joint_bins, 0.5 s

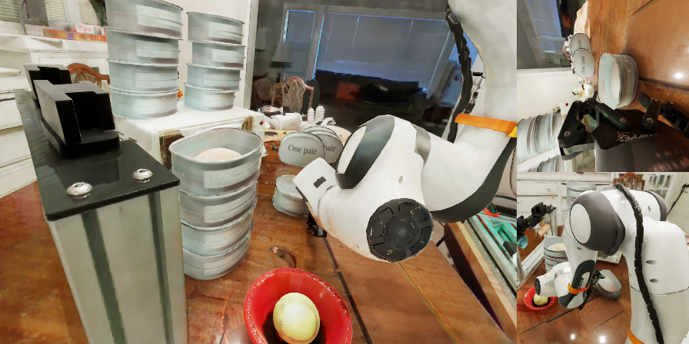R joints 17 30 10 -131 -82 109 71, 492 18 60, 35 -82 -44, -17 41 -90, 88. Camera 443 549 363, 29 -85 -44, -92 -37 10

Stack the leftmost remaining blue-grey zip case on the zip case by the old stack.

132 113 137 124 143 120 119 255
